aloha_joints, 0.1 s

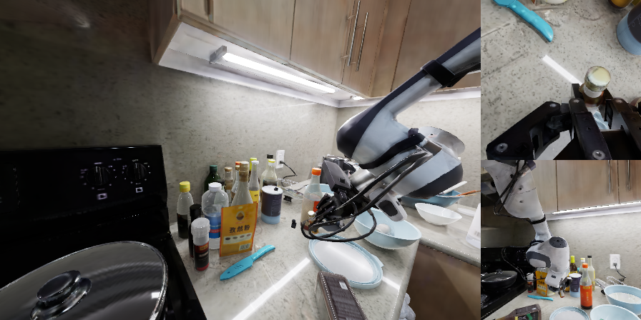R joints -34 14 35 -133 78 173 59, 599 -31 108, 54 23 -81, 62 -75 21, 21. Camera 378 394 393, 81 -54 -21, -55 -84 3
[-0.599, 0.248, 0.609, -2.327, 1.361, 3.026, 1.038, 0.23]

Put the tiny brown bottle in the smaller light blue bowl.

[-0.582, 0.082, 0.537, -2.472, 1.033, 2.955, 1.285, 0.00]
